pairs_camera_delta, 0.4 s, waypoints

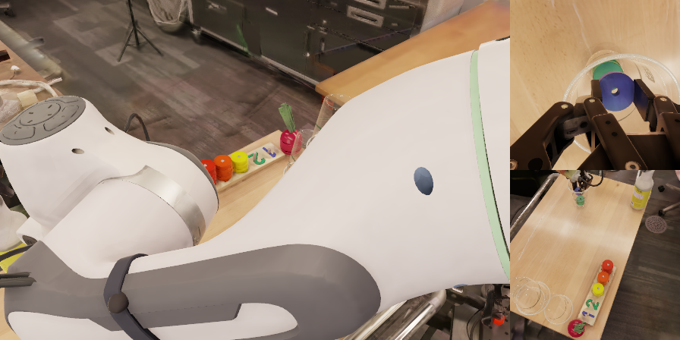R -163 206 559, 1 72 70, 36 65 -67, 35. Camera 620, 0 -72 -69

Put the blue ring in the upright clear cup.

position x=-3 y=+2 z=+2 rotation rx=-0.1 ry=-0.7 rz=+0.0 grip=-10
